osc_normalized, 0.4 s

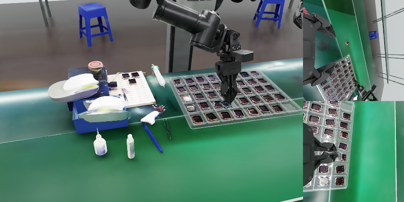R 444 0 58, 31 8 -95, 9 -99 -5, 2. L 267 459 247, 76 -28 -59, -36 -93 -2, 92. Camera 1150 -482 650, -78 18 -60, 22 98 0

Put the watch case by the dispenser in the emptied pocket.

[-0.221, 0.259, -0.050, -0.084, 0.152, -0.148, 1.00, 0.000, 0.000, 0.000, 0.000, 0.000, 0.000, -1.00]
